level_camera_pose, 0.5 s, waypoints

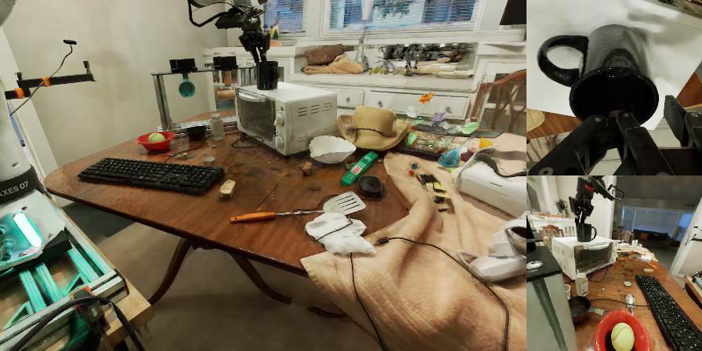R -14 69 1116, 23 94 25, -72 -1 69, 35. Camera 378, -2 45 89, 100 4 0
R496517529523594525428499569035

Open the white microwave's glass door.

R492519499519590539445477580035
